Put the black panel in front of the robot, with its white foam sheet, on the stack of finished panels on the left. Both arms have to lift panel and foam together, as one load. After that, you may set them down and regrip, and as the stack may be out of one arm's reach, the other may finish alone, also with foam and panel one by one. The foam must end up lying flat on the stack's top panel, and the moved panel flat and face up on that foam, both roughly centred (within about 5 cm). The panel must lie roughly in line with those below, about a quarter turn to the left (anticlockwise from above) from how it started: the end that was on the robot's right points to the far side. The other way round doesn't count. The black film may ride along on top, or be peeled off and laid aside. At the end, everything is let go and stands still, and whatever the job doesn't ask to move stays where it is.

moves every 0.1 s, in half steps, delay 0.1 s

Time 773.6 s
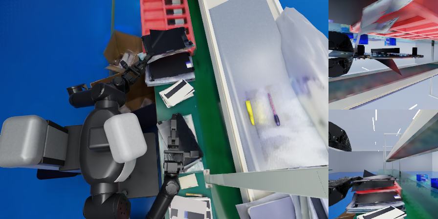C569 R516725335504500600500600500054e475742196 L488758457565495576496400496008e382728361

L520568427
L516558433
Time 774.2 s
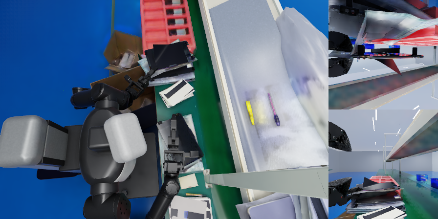C569 R516725335504500600500600500054e475742196 L493771438565495575496400496008e384732359

L511540450e510508509
L508542458e509504518
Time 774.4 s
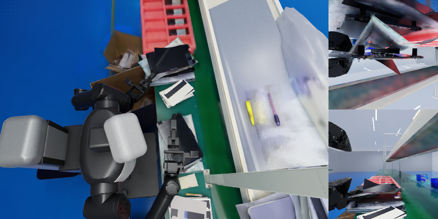C569 R516725335504500600500600500054e475742196 L494773434565494576495400496008e385733359

L510546458496502506493
L506542468494502506493
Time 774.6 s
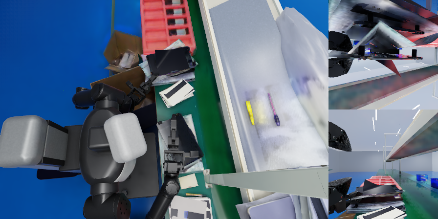C569 R516725335504500600500600500054e475742196 L495776431565494575496400496008e386733360

L503534476494502506492
L499524486496500504492e503498516
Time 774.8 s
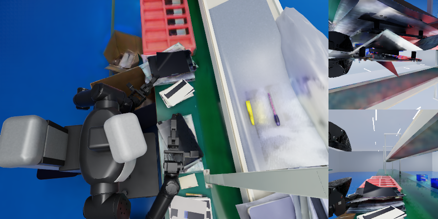C569 R516725335504500600500600500054e475742196 L496778429566495575497400497009e386734360

L498520492e501496518
L500516494
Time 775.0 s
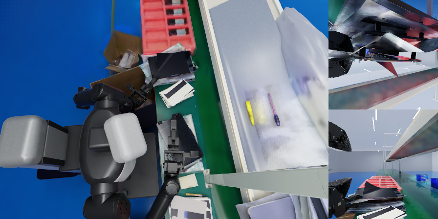C569 R516725335504500600500600500054e475742196 L496779428565496576497400497009e387734362

L498514494
L498514496
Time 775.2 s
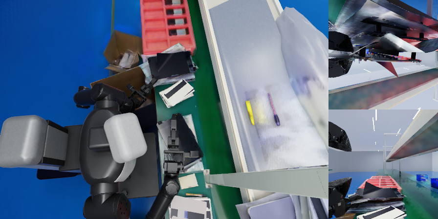C569 R516725335504500600500600500054e475742196 L496779428565496575497400497009e387734362

L498514496
L498512496
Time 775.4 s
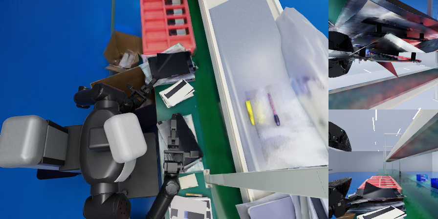C569 R516725335504500600500600500054e475742196 L496779428566496575497400498009e387734362

L498510498
L498508500
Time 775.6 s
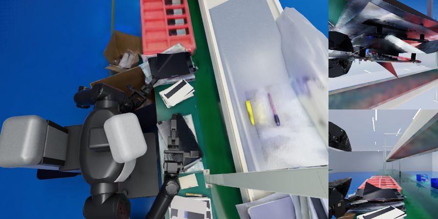C569 R516725335504500600500600500054e475742196 L496780428566497575497400498009e387734362

L498504500
L498504500
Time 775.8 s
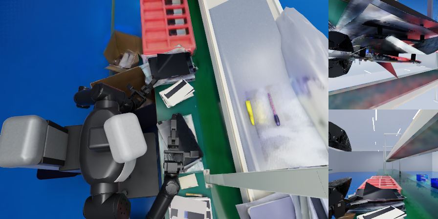C569 R516725335504500600500600500054e475742196 L496780428566497575498400498009e387734362

hold
hold
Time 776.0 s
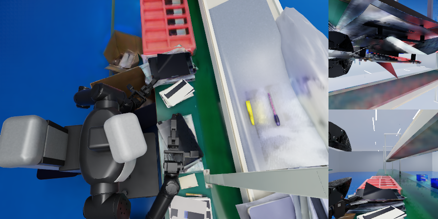C569 R516725335504500600500600500054e475742196 L496780427566497575498400498009e387734362

hold
L498508502494500508514
L498516502485500513505
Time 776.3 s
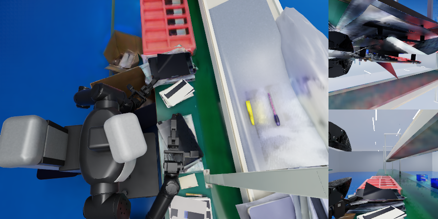C569 R516725335504500600500600500054e475742196 L496782427566501575500400501011e386733363

L498510502483500515514
L504498500485500513509
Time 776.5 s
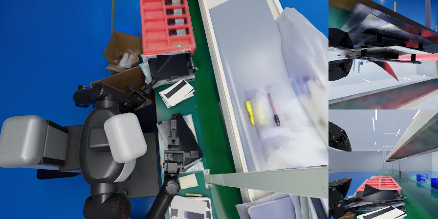C569 R516725335504500600500600500054e475742196 L495785427565511575507401508019e385731364

L502494500487500511513e492478534
L500492498489502509509e494476534
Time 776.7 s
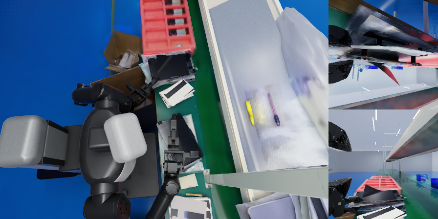C569 R516725335504500600500600500054e475742196 L495786427564518575512402514027e384729367

L489488479496502504506
L476484465
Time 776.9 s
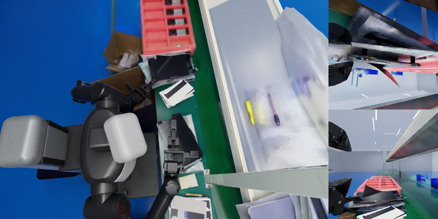C569 R516725335504500600500600500054e475742196 L493786426564522574515403517032e383727368

L461488448
L453488441
